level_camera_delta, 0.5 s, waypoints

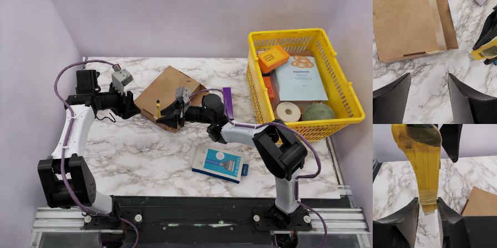R -96 788 458, -100 -5 8, 8 2 100, 24. L -192 784 500, 69 54 48, 66 -19 -73, 53. Camera 983, 0 88 48, 100 0 0

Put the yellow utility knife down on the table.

R488505485497466503476 L514442436533526479506
